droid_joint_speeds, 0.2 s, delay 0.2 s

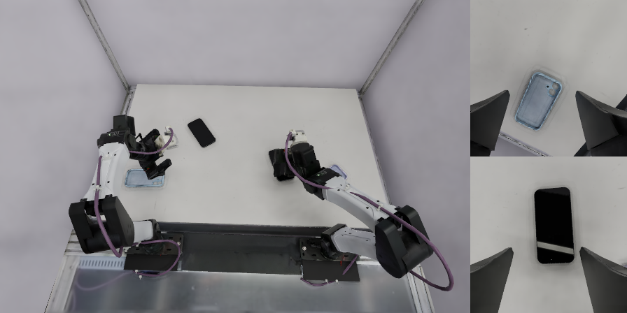R joints 31 68 34 -6 12 16, 290 -163 97, 75 20 -63, 20 -98 -8, 90. L joints 11 74 58 -56 31 70, 264 301 136, 34 -45 -83, -88 -46 -11, 90. Camera -168 14 949, 49 2 -87, 3 -100 0

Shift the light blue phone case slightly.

[-0.03, 0.15, -0.05, 0.13, -0.03, -0.05, 0.00, 0.12, 0.13, -0.06, 0.08, -0.21, 0.44, 0.00]
